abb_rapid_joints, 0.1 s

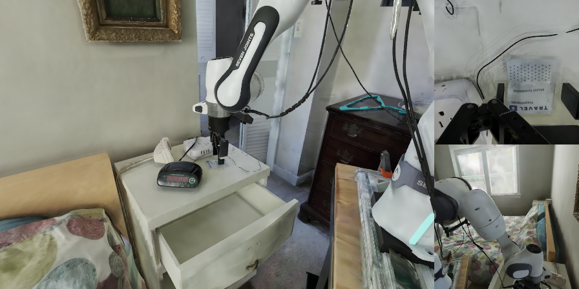R joints -32 37 13 -123 -20 159 -44, 530 -161 216, 0 1 -100, -67 74 0, 68. Camera 211 499 633, 39 -81 -44, -90 -44 0
MoveAbsJ [-32.4,37.3,13.1,-123.2,-20.5,158.8,-44.2], vmax, fine, tool0;
g_MoveTo 67.8;

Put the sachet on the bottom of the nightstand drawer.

MoveAbsJ [-31.7,39.1,12.3,-122.3,-20.9,159.7,-43.7], vmax, fine, tool0;
g_MoveTo 67.2;
